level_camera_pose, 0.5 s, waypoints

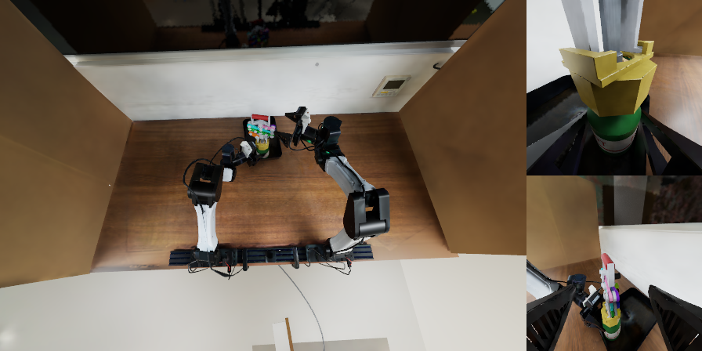R 68 600 450, -86 4 50, 50 3 86, 96. L -26 839 472, 83 18 52, 53 1 -85, 66. Camera 910, -1 93 37, 100 1 0
R517650362414504550550503586096 L494710368583518552553501415066

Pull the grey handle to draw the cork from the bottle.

R518650364403504523523499597096 L494710368583518552553501415025
